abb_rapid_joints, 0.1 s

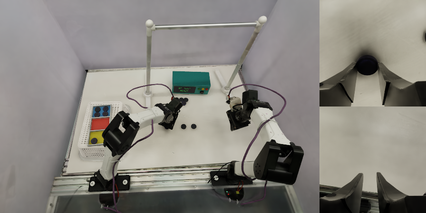R joints -12 78 56 -55 -7 -27, 234 -351 101, 23 6 -97, 26 -97 0, 22. L joints -47 118 82 -34 -8 -20, 300 -3 19, 32 -15 -94, -44 -90 0, 29. Camera -112 48 926, 52 -1 -86, -4 -100 -1
T_ROB_R: MoveAbsJ [-12.1,77.8,55.8,-54.8,-6.6,-26.5], vmax, fine, tool0;
T_ROB_R: g_MoveTo 21.7;
T_ROB_L: MoveAbsJ [-47.4,118.4,81.8,-34.0,-7.9,-20.2], vmax, fine, tool0;
T_ROB_L: g_MoveTo 28.7;

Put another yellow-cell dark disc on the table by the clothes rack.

T_ROB_R: g_MoveTo 20.6;
T_ROB_L: MoveAbsJ [-47.4,118.4,81.9,-34.0,-7.9,-20.2], vmax, fine, tool0;
T_ROB_L: g_MoveTo 17.8;
